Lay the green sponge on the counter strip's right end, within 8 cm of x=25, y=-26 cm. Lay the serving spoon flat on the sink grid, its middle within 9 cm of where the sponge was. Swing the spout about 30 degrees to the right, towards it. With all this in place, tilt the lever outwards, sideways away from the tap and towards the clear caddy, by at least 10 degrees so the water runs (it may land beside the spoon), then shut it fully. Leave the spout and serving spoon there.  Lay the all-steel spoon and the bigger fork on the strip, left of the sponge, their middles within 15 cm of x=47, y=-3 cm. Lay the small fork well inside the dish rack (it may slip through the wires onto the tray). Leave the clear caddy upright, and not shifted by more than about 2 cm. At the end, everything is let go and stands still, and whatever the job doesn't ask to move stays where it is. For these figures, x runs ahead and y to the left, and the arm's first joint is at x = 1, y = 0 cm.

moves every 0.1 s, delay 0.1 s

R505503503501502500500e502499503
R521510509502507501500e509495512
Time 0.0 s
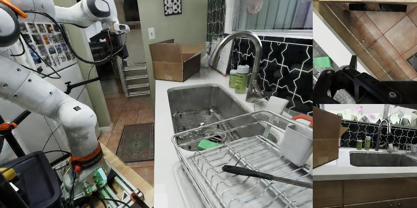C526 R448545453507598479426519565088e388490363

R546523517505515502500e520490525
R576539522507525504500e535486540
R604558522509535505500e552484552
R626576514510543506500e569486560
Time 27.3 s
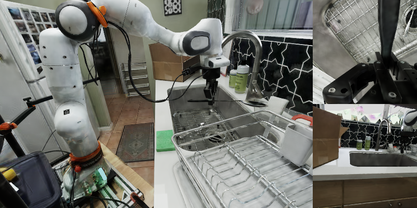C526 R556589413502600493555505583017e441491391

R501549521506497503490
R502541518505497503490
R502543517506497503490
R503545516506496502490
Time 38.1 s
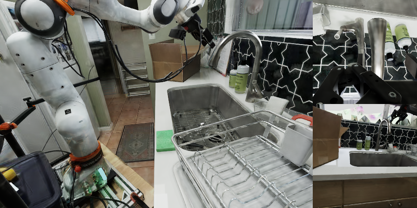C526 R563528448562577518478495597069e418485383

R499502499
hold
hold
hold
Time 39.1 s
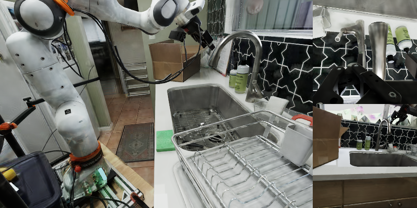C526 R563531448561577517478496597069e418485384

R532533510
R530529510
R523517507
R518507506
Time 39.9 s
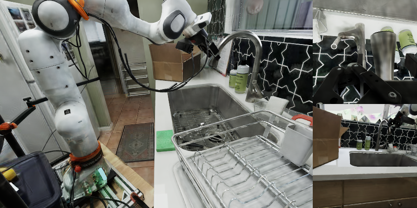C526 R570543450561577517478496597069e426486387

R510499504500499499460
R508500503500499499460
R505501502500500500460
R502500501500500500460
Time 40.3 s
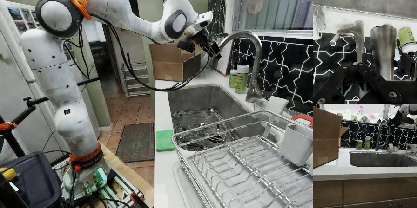C526 R573542451562577518478495597053e427487388

R500500501500500500460
R498499500500500500461
R498499500500500500465
R498499500500500500465
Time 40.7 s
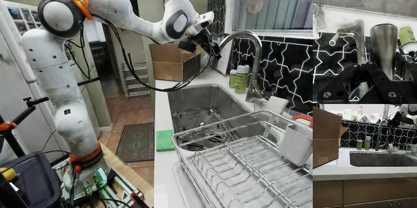C526 R574543451562577518478496597035e428487389

R498499500500500500465
R498499500
R498499500
R498499500
R498499500
R498499493500496500490
R499499486500492500490
R501499476500487500490
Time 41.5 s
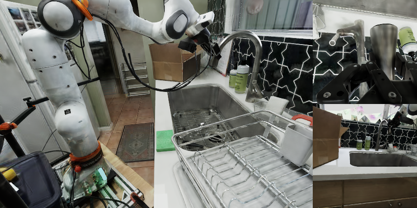C526 R574543450561577519476495597035e428487388

R502499469500484500490
R505499464500481499490
R508499461501479499490
R510499461501479499490
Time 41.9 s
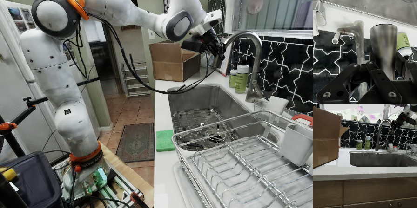C526 R575543442556577529460495592035e427487386

R511499465500481499490
R510499472500484500490
R509499476499486501490
R508499480499488501490
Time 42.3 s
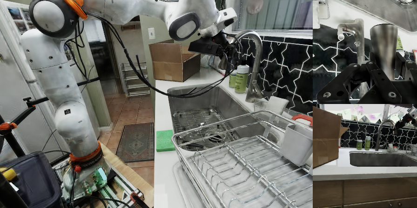C526 R578542432551576540444494583035e429487385

R508500483499490501490
R507500485499491501490
R505500488499493501490
R505500489499494501490
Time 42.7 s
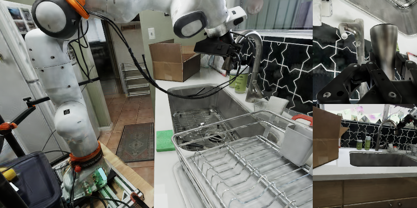C526 R580542428547576545437494578035e432488385

R505500489499494501490
R506500488499493501490
R506500488499493501490
R504500491499495501490
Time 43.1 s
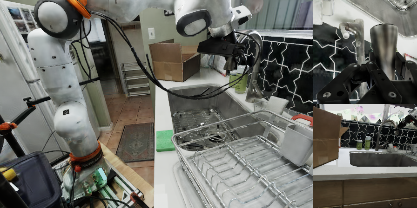C526 R582542426545576547434494575035e434488385

R503500493499496500490
R502500495
R501500496
R501500496
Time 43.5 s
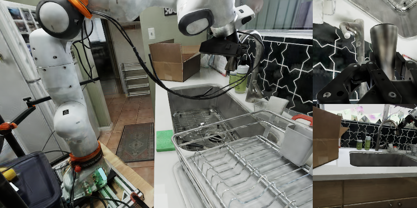C526 R582542425544576548432494573035e435488386

R501500496
R501500496
R500500497
R500500498
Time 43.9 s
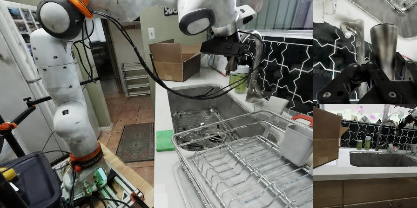C526 R583542424543576548431494572035e435489386

hold
hold
hold
R499499499500501501535
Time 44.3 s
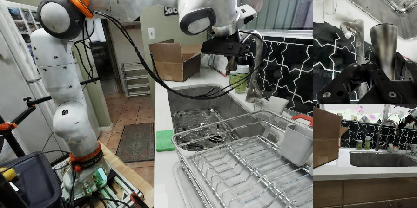C526 R583542424543576548430494571035e436489386

R498498498500501501535
R492486491500501501535
R485475484500501501528
R487474473499496497519
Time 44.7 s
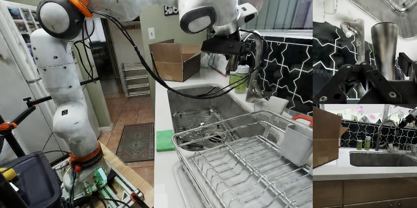C526 R582540423543576548430494571055e435489385

R491476465497492494511
R503492463496487491500
R514505466496484489500
R524519476496483487500
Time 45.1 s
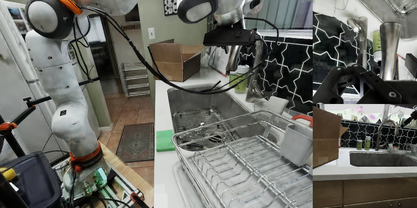C526 R580533414543575550425500566070e432488382

R532528484495482487500
R536535494494482486494
R538538499494482486493
R536539504494483485489
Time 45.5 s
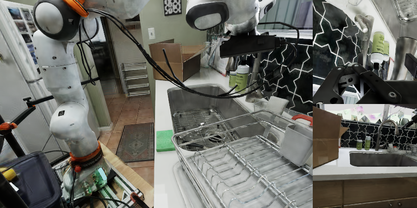C526 R587539407544571556413516547066e439490382

R534539507494483485495
R532538512494484484491
R531538515495484484495
R530537518495485483490
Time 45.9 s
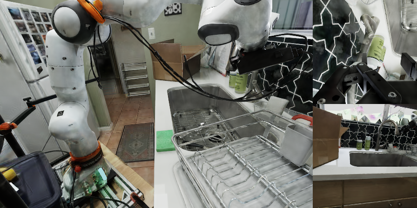C526 R594548408543568560410531530058e447493384

R529537519494485483494
R528535519495489486495
R526531518496494490500
R524526516498497493500
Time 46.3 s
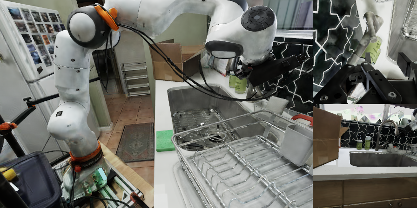C526 R600559414542563565413547510048e456498386

R521521513498499495500
R518518510499501497500
R516515508499503498500
R514514507500503499500
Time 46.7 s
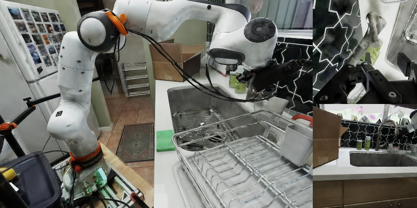C526 R603564418542562566415552506048e460501387

R513513507500504499500
R513513507500504499500
R512514507499504500500
R512513506499504500500
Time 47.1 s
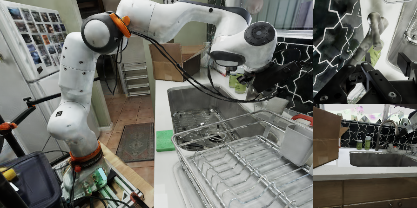C526 R605566420542561567415553506048e462503388

R510512504499504500500
R509510503500504500500
R508509502500504500500
R507508502500504500500
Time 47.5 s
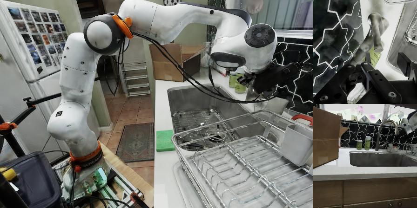C526 R606567421542561567415553505048e463504388

R507508501499504500500
R507508501499504500500
R505507502500503500500
R503505502
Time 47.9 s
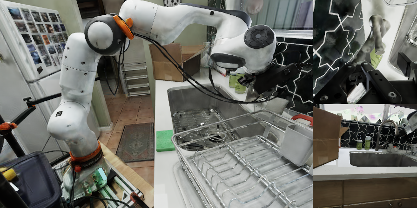C526 R608568421544561566416553507048e463504388

R502503502
hold
hold
R499498500
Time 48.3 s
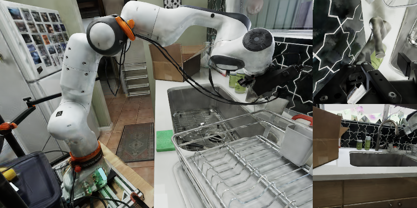C526 R608569422545561565416553508048e464505389

R499498499
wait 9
R505509510496494499500
R511517517493490499500
R512518517493489498500
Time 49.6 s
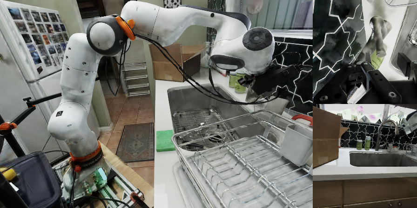C526 R609569423544562565416553507048e464505389

R516523517492488498500
R517524515492488498500
R515522511492489498500
R512516507494492498500
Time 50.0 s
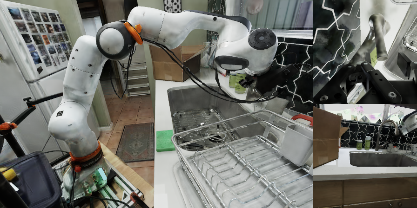C526 R611574428539565565416554496048e468509391

R509511503496494498500
R506507500497496499500
R503505498498496499500
R502505498498496499500
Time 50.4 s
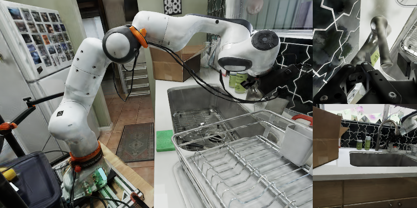C526 R613576430538566565417555493048e471513392

R502505498498497500500
R502505497498497500500
R502504498
R502502499500499500460
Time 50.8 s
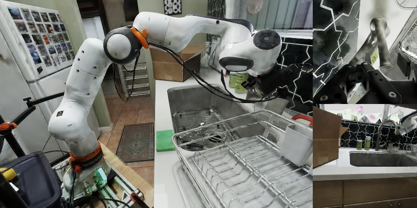C526 R613577430537567564417555489048e472514392

R501500500501500500460
R500499501501500500460
R499499501500500500464
R499499501500500500473
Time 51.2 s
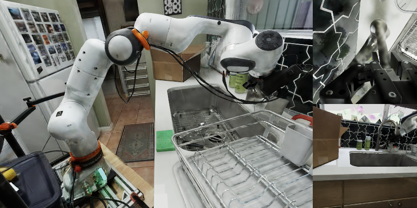C526 R614577429536567565417555489023e473514391

R499499501500500500481
R499499501500500500481
R499499501500500500481
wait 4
R500499498503498501490
R501500495506496502490
R502500492510493503490
R503501491512491503490
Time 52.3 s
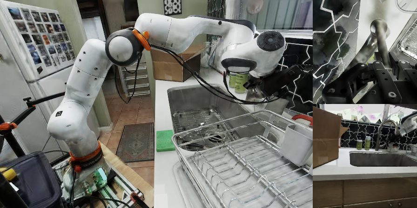C526 R614577429535567565417555489019e473515390

R503501490513491504490
R504501491512491504490
R504501491512492504490
R503501493509493503490
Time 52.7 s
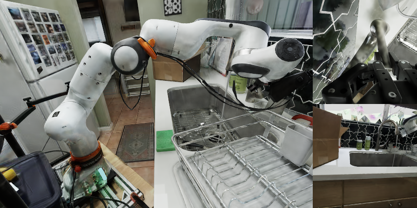C526 R615578427528561574416554488019e478521385

R502501494508494503490
R502501495507495502490
R501500496506496502490
R501500497504498502490
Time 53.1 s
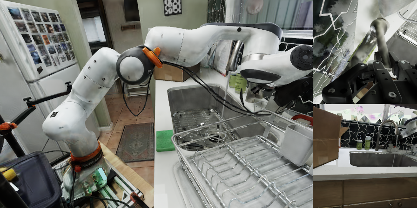C526 R616578425523556580416553487019e482527381

R500500498503499501490
hold
hold
hold
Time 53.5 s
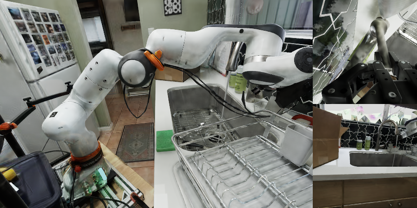C526 R616578425521554581416553487019e483529380

R499498502499502500490
R497498504496504499490
R495497508490508498490
R494496511487510496490
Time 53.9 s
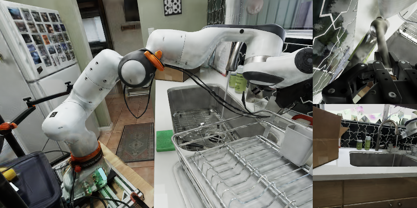C526 R616578425522554581416553487019e483528381

R492497511487510497490
R492497512487510496490
R492498511488510496490
R493499510489510496490
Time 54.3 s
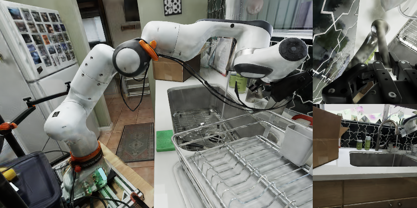C526 R616577427528561574416553487018e479522386

R492500510490509495490
R492500509490508493490
R492501508492507493490
R492502506493505492490
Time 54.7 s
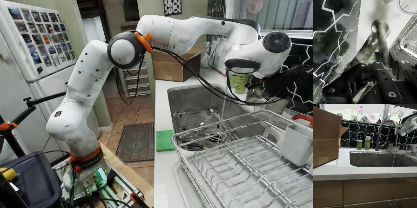C526 R615577429534566567418555487018e475516389

R493502505495504494490
R494502503496503495490
R494501503497502496490
R494501503497502497490
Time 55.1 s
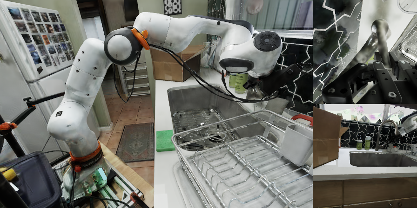C526 R614577429538567564419558488018e472514391

R495501503497502497490
R495501504498502497490
R495500504
R495500504
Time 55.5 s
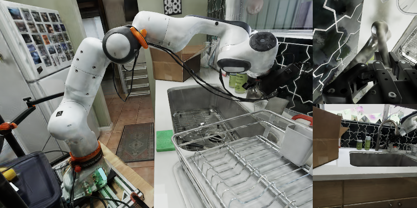C526 R614577429540567563420559488018e471512391

R496500504
R496500505
R496500505
R496499505
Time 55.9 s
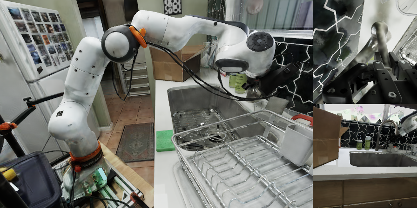C526 R614578429542567561421560487018e470512392

R496499505
R496499505
R496499504501499501531
R495498504501499501531
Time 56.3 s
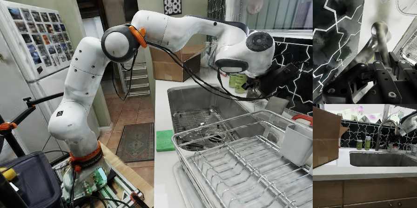C526 R614578429542567561421560487018e470511392

R489487493501499501531
R482478479501500501523
R473478465501500502514
R463481459500500502505
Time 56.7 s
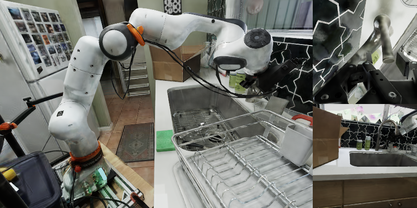C526 R613575431542566562422561487044e469510392

R457487458
R450497463499503508500
R445505469499506514500
R453509476499506514500
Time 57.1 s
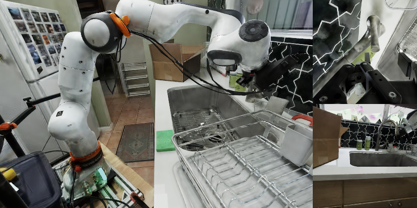C526 R603568420542567561421560489050e459501388

R452512481498509518500
R451515484497512520500
R448518487496515523500
R446519489495517523500
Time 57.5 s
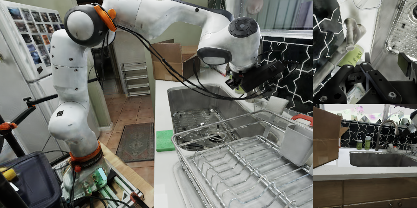C526 R592570417538572558414550494050e452496387

R447519492494518523500
R449520494494519522500
R452521497493520521500
R454522499492521520500
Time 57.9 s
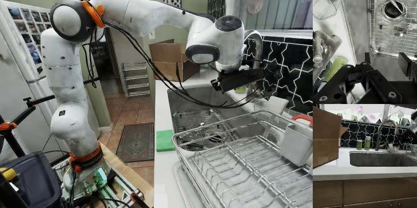C526 R575576418527583549404526507050e442491386

R457524502492522519500
R460524505491522518500
R464525508491523517500
R467526511490523516500
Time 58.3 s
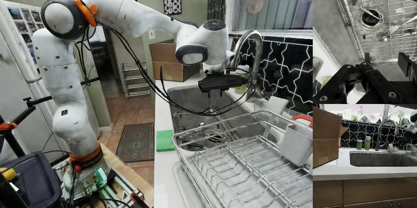C526 R561583422517590539403508524050e437489387

R471527514489523516500
R475528515489523515500
R479529517488523514495
R483530517488524514495
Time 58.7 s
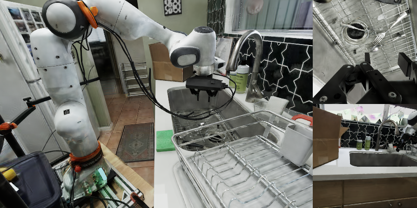C526 R550591430509595528410495543049e435489388

R487533518487524514500
R491536519486524514500
R495538520485524514500
R500538521485524513500
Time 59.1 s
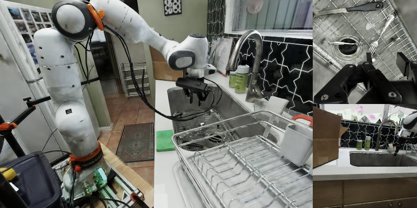C526 R542600438500598518422489562045e437490393

R505538522484524512500
R508539521483524512500
R511540521482523511500
R513541521482523510500
